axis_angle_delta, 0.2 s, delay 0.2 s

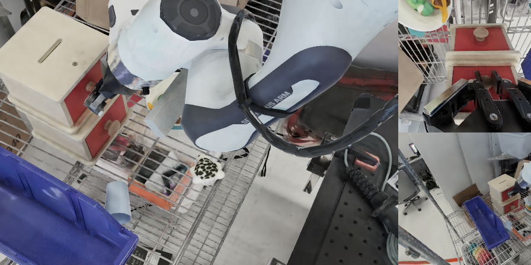R 741 51 164, 54 0 -84, 1 100 0, 23. Camera 356 389 864, 25 -43 -87, -87 -49 0

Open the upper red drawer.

position: -4.4 0.0 0.1; rotation: 0.12 0.71 0.69 0.5; gripper: 0.0
